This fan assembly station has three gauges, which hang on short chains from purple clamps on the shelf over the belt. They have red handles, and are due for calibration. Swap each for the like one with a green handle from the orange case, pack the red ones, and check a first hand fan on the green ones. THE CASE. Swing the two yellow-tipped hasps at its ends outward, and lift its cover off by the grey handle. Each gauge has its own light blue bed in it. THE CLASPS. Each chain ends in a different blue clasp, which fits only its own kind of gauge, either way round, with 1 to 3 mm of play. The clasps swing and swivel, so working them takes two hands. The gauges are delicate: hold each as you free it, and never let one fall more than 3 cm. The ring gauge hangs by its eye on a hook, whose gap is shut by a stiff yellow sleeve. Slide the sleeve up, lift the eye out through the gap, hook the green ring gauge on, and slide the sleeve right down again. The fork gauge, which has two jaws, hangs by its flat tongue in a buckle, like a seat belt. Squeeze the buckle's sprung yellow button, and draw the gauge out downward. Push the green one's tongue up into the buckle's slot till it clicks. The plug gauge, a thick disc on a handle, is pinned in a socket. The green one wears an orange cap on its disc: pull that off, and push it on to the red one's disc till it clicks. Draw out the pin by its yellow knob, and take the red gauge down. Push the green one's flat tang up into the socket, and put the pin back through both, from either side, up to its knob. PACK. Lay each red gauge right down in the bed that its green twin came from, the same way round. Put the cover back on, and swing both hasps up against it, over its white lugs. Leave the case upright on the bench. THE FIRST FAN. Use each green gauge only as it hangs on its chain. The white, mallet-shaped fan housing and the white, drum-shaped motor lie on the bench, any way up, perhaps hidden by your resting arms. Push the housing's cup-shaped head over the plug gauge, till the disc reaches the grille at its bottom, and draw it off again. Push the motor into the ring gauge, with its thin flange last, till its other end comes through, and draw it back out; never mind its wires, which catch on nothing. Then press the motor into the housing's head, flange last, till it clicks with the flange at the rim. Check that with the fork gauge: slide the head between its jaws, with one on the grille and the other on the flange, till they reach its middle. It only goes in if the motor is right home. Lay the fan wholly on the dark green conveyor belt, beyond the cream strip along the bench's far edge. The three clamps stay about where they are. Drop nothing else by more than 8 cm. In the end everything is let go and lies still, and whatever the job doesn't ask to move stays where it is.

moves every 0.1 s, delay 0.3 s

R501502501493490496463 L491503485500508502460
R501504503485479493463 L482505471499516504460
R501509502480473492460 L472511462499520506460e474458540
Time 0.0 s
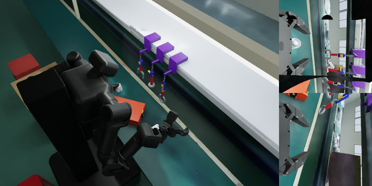C549 R567783435552556565579499438108e462772365 L462787537586526544545501411108e341736468

R501509502479471490460 L469510457499523506460e477456545
R497507499480470489470 L467512452498525507472
R492506499481469490481 L468510454499524506483
R487501495484468489491 L470511454499523506493
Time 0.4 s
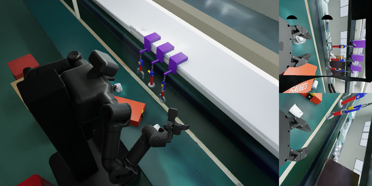C549 R568783437538564567592479468069e473763352 L455788524593530522522502403066e334726477

R482497493487467488500 L471512453500523507500
R475497493491468491500 L477510461500519505500
R470496497493468495500 L483509471500514504500
R468500506496471502500 L491506485500507502500
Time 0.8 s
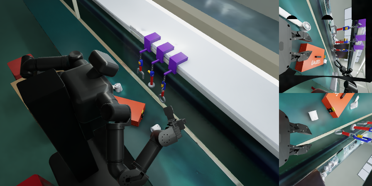C549 R562783437516576563587459527045e486748339 L441793501591539483482501402045e330714489

R468504515498474508500 L497502496
R467508522499477512500
R468509525499480515500
R467511527499482517500
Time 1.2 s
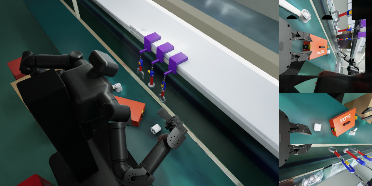C549 R549783439492579560570462560045e493740336 L438795494587541473470500405045e330711493

R471512527499484516500
R484509515498490510500e534487519
R483509517498490512500
R473510527499487518500
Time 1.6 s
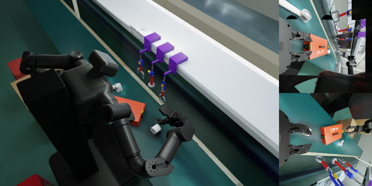C549 R533787451453572552555478580045e513734344 L437795494587542473470500405045e330711493

R470509537501485520500
R470507539502485520500
R473508535501487518500
R475507530501488516500e509521550
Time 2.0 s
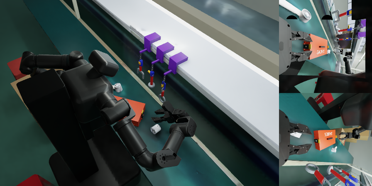C549 R524792456433562541546491589045e521741356 L437795494587541473470500405045e330712493

R487503518501494509500e509506527
R498502506
hold
hold
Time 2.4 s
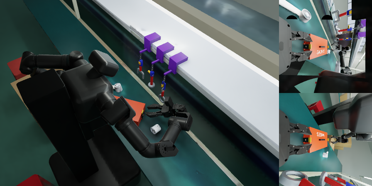C549 R513795468414543527530500595045e523756376 L437795494587541473470500405045e330712493

hold
R492507502 L508508497
R485515504500501499500 L516516493500501501500
R479516504 L520515493
R479512504e503496497 L521509493
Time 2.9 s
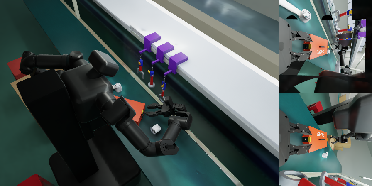C549 R513795469414542527530500595045e524756377 L438796494587542472470500405045e330713493

R487506503500499501481e508491498 L514503496500500499481
R497503498499499500481 L506499499500500499481
R501501500499500500486 L501499500500500499486
R500500499499500500495 L500499500500499500495
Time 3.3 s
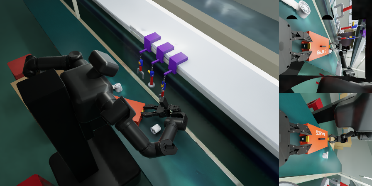C549 R506800472414542528531500595043e523757376 L444801491586543472469500405042e331720494

R509503497 L491502503
R518506494e509493505 L482505506
R523511492e510493508 L477511508
R524514492499500499506 L476516508500500501506
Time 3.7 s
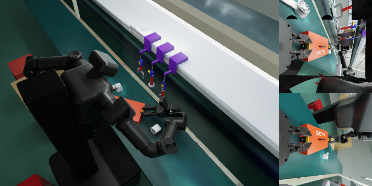C549 R506801471414542527530500595030e525755377 L445801491586542472469500405030e331721494

R520516493 L478520508
R516517495 L481521507
R509512497499500500514e506496508 L489514504500500501514
R502505499500500500509e508492502 L495507502500500501509
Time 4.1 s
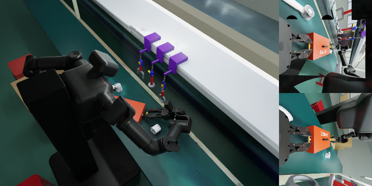C549 R515805468414542527530500595030e527754380 L437804493587541472469500405030e331720494

R501487499500500499507 L499487501500500500506
R500473499 L500473501
R501469499 L500469500
R501471500 L499471500
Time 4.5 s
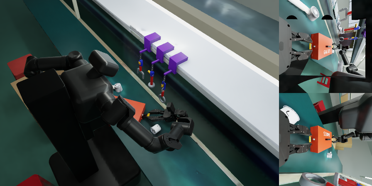C549 R517808467414542528530500595038e529753382 L433808495586542471469500405038e331721495

R501483500 L499484500
R501494500e504493498 L500495500
Re503496500
hold
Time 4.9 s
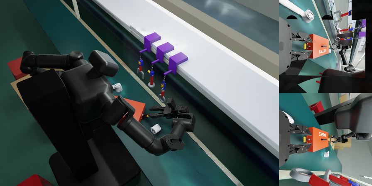C549 R517797467414542528530500595039e531748377 L433797495586542471469500405038e330712494

hold
hold
L509496487503499493500
L517492473506499486500
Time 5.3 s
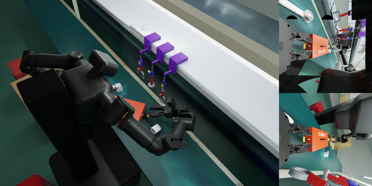C549 R518796467414543528530500595039e532746377 L433796495586542471469500405038e330712493

L536497473504499491500
L552503478502499499500
L564493486499499504500
L567489493496499509500
L559485495497501508500
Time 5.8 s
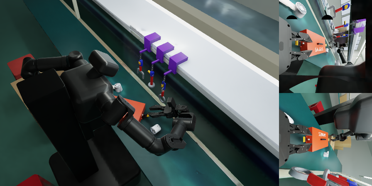C549 R518796467414543528530500595039e532746377 L443796485590535474469509405038e331720487

L550484496498501505500
L528489498
L511491499
hold
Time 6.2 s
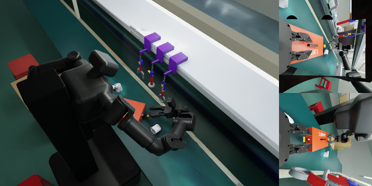C549 R518796467414543528530500595039e532746377 L467796483584547473470501405038e335733485

hold
hold
L505508497
L509516496
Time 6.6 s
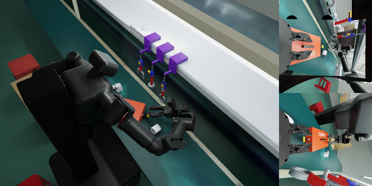C549 R518796467414543528530500595039e532746377 L472793482584547473469500405038e337740486

L510521497499500499500
L511521497
L507513499500499500462
L502504500500499500462
L500501500500500500472
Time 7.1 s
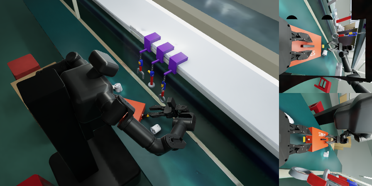C549 R518796467414543528530500595039e532746377 L475799481585545472469500405038e340745487

L500501500500500500487
L500488500500500500487
L500474500500500500487
L498452505500499498490
